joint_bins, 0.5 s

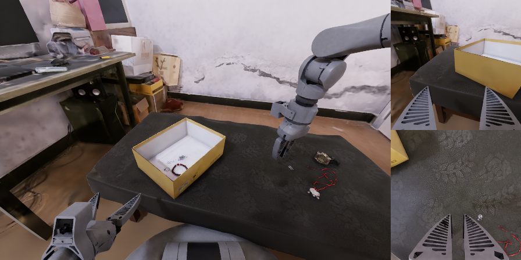R joints 80 -44 -145 -88 124 -67 -5, 499 -314 88, 5 -1 -100, 40 -92 3, 26. L joints 127 -17 -7 -162 6 17 -19, 323 265 74, 91 1 -41, 0 -100 -2, 119. Base. Camera 42 24 538, 81 0 -58, 0 -100 0

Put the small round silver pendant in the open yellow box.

121 129 115 160 122 125 149 56 128 128 128 128 128 128 128 253 128 128 128
